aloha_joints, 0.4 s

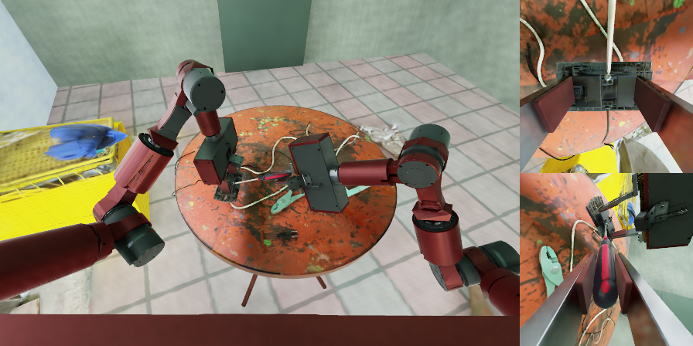R joints 143 -81 -115 -110 52 93 -78, 483 -48 143, 47 67 -57, 48 35 80, 19. L joints -134 -111 130 -88 -29 126 39, 521 83 81, -5 -15 -99, -98 19 2, 60. Torso joints 414. Base. Head 0 49. Camera 94 0 590, 67 0 -75, 0 -100 0
[-2.341, -1.935, 2.269, -1.528, -0.501, 2.194, 0.683, 0.65, 2.497, -1.412, -2.004, -1.914, 0.899, 1.618, -1.370, 0.21, 0.414, 0.000, 0.000, 0.000, 0.000, 0.849]

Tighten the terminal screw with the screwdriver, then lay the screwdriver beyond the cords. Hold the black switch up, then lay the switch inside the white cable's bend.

[-2.341, -1.938, 2.266, -1.530, -0.502, 2.193, 0.683, 0.21, 2.536, -1.495, -1.941, -1.840, 0.884, 1.779, -1.165, 0.00, 0.414, 0.000, 0.000, 0.000, 0.000, 0.848]
